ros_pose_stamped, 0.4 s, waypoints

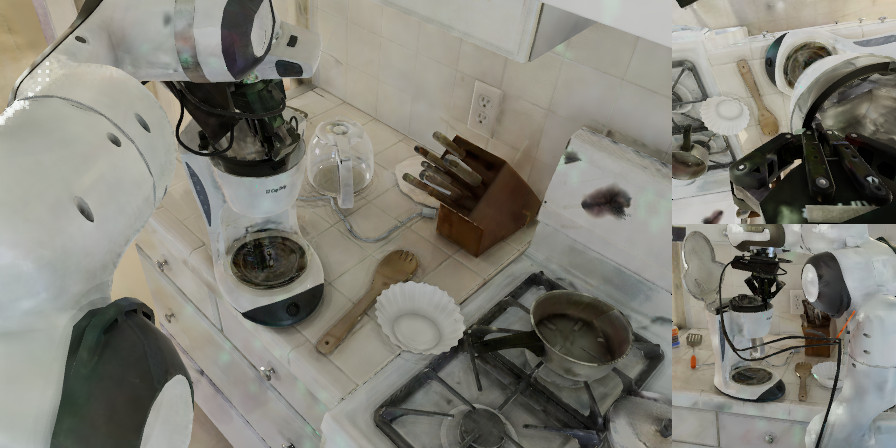R 543 223 314, 19 0 -98, 36 93 7, 6. Camera 18 -226 816, 62 40 -68, 55 -84 0
pose: {position: {x: 0.5432, y: 0.2228, z: 0.3135}, orientation: {x: 0.185, y: 0.978, z: 0.016, w: 0.092}}
gripper: {position: 0.0057}

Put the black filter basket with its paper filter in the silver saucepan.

pose: {position: {x: 0.5211, y: 0.1725, z: 0.3794}, orientation: {x: 0.183, y: 0.978, z: 0.035, w: 0.095}}
gripper: {position: 0.0000}
